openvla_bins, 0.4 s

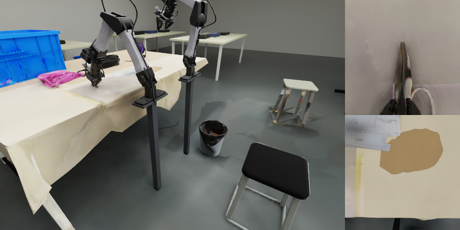R -77 -651 1268, -42 61 67, 55 -41 72, 94. L -519 -200 1123, -39 61 69, 62 -38 69, 10. Camera 1143, 0 -87 -50

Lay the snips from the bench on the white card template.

152 130 159 121 160 138 216 131 104 117 129 128 130 7
